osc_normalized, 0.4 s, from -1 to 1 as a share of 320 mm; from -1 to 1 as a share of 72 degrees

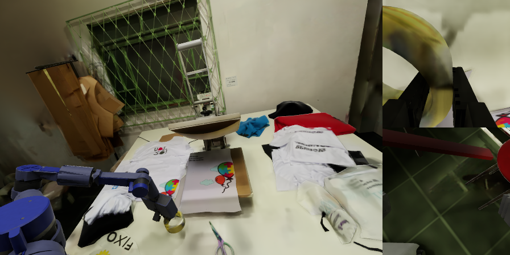R 489 -414 -102, 60 1 -80, 0 -100 -1, 82. L 343 643 89, 10 3 -99, -29 96 0, 16. Base. Head 48 31. Camera 149 40 775, 55 73 -42, 71 -66 -22

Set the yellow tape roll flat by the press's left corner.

[0.000, 0.000, 0.000, 0.000, 0.000, 0.000, -1.00, 0.012, -0.036, -0.010, -0.009, -0.001, -0.040, 1.00, 0.000, 0.000, -0.001, 0.000, 0.000]
